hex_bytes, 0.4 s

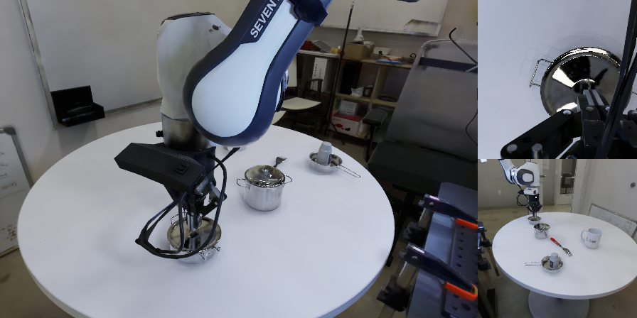R -64 354 416, 0 100 0, -87 0 50, 2. Camera 414, 2 46 89, 100 -5 0

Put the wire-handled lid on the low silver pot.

7F480077C8067E27F7A80
